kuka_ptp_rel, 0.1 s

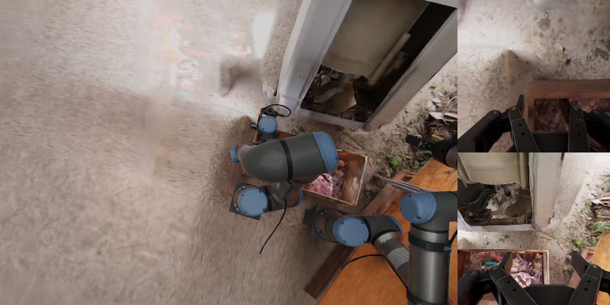R joints -72 -53 -113 -77 81 14, 370 -271 672, 48 -1 -87, 2 -100 2, 87. L joints -62 -106 -150 -4 84 27, 391 236 208, 20 0 -98, -1 -100 0, 54. Camera 10 325 1456, 16 4 -99, 28 -96 1

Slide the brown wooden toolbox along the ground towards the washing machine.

R: GRIP(87.3)
L: PTP_REL {A1 -0.38, A2 0.20, A3 -0.25, A4 0.09, A5 0.09, A6 -0.37}
L: GRIP(54.3)
